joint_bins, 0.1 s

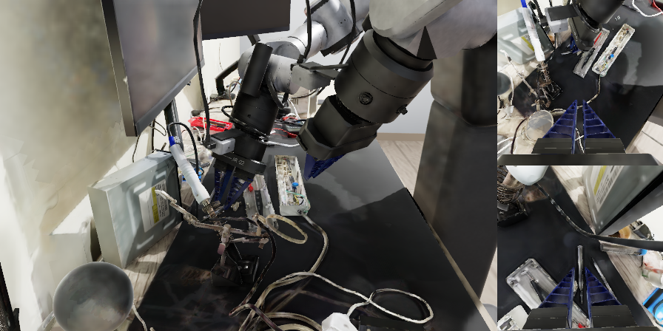R joints -64 -15 67 -64 -47 51 -84, 451 83 22, 33 38 -86, 85 -52 10, 22. L joints -25 102 -52 -138 57 23 75, 287 220 161, 37 -44 -82, -77 -64 0, 13. Camera 337 750 406, 8 -91 -41, -100 -9 -1

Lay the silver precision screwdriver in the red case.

128 129 128 130 128 127 127 54 128 128 128 128 128 128 128 33
